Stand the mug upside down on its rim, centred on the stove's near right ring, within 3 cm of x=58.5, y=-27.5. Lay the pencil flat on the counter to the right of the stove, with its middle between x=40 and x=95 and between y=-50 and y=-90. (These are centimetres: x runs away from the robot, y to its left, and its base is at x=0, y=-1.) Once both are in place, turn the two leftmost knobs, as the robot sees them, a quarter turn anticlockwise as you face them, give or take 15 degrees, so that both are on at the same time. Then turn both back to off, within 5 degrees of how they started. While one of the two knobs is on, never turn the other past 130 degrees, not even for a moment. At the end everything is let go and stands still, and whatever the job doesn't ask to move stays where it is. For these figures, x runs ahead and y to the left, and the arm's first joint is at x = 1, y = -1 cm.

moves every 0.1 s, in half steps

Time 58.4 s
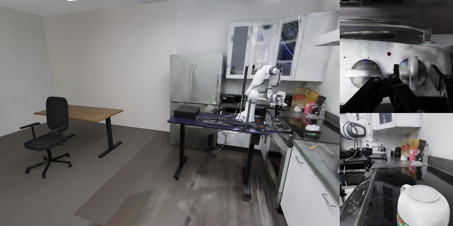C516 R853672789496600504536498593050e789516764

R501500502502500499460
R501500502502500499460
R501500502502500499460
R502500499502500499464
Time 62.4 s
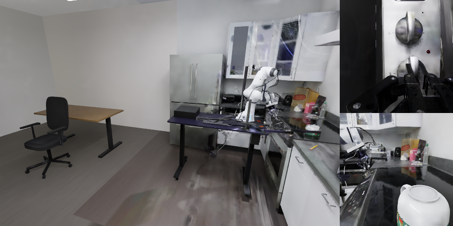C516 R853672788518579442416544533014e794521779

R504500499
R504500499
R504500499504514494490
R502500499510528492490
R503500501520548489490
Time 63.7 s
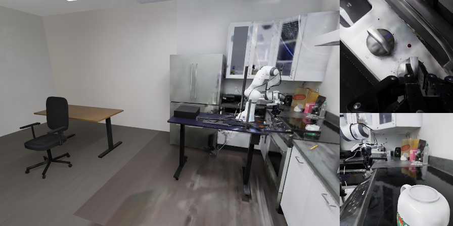C516 R852672788494594467467530590014e793519771

R503502503535574486490
R503502503535574486490
R503502503535574484490
R504502505535572484490
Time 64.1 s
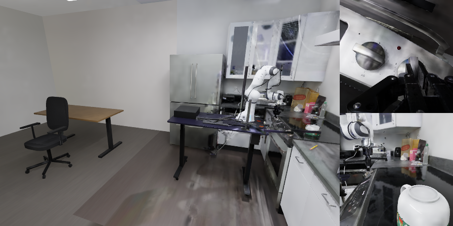C516 R852672789491599486502514599014e791517767

R504502505533572485490
R503502503528560488490
R503502503522550490490
R503502503516538492490
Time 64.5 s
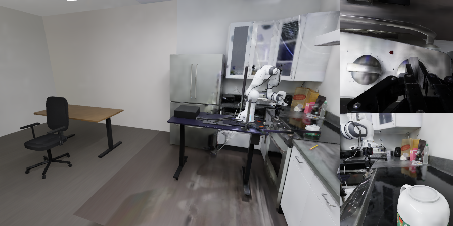C516 R852672789493600500526502596014e790516764

R503502503513528494490
R503500503507520496490
R503500503505514496490
R503500501503510497490
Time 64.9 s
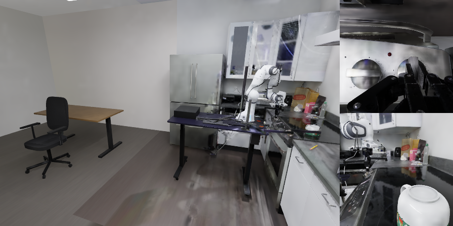C516 R852672789495600504534498594014e789516764

R503500501503510497490
R503500501503510497490
R503500501503508497490
hold
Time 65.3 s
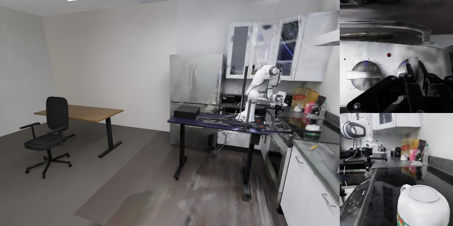C516 R852672789496600505537497593014e789516763

hold
hold
hold
hold
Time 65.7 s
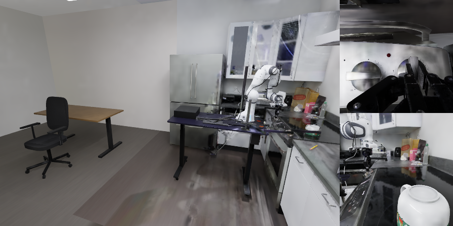C516 R852672789496600506539496592014e789516763

R503500501500498500536
R503500501500498500536
R503500501500498500535
R501502497498500501525
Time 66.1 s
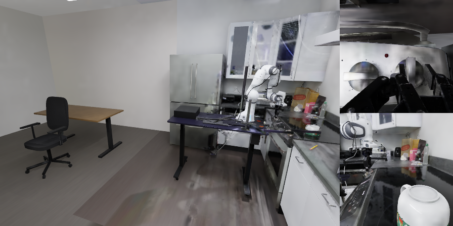C516 R853672790497600506538496592039e789516763

R502502493498500501515
R502502493498500501506
R502502493
R502502493
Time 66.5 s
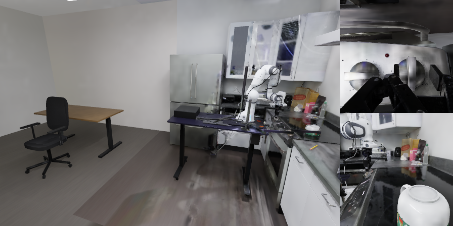C516 R853672790497600506539496592050e789516763

R501502496
hold
hold
hold
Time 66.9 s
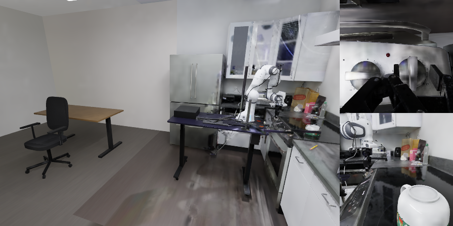C516 R853672789497600506538496592050e789516763

hold
R494486502
R487472505
R481458507494490502500
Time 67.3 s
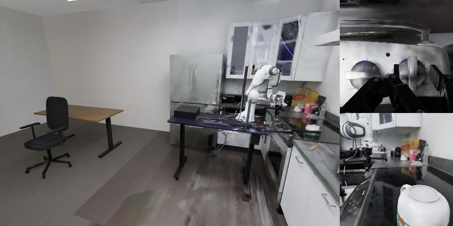C516 R853672790497600505537496593050e788515764

R475444507489478506500
R469440496479458507500
R470442487472442510500
R473452471465430510500
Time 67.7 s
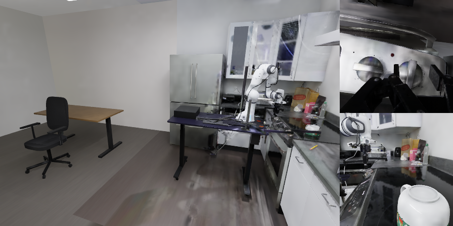C516 R849667790493600497523505597050e783513766

R477460459464424512500
R480470448462420513505
R481478439460418514505
R484482436461416516505
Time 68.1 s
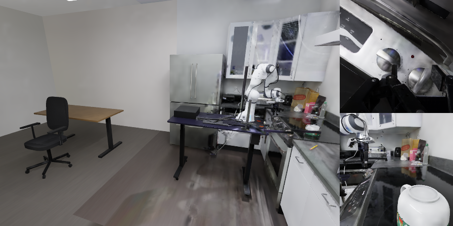C516 R846663784494596474483524596055e780512767

R484482436461416516500
R484484440461418516500
R483488445461420516500
R483490457465426514500
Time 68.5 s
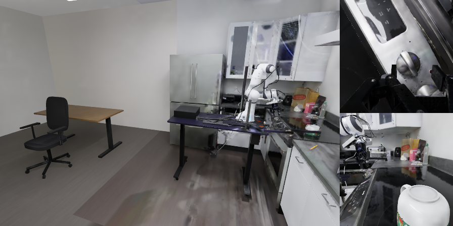C516 R845662774505588452441541570057e779512768

R486490467467432514500
R492494477470442512500
R497498486474450511500
R502506493480460511500
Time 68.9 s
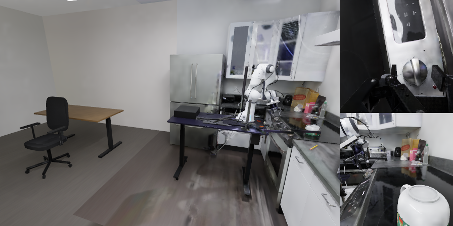C516 R845662770517581443423547544057e780512769

R502516495486470509500
R505522496491482510500
R505526496494490508500
R511530496498494505500
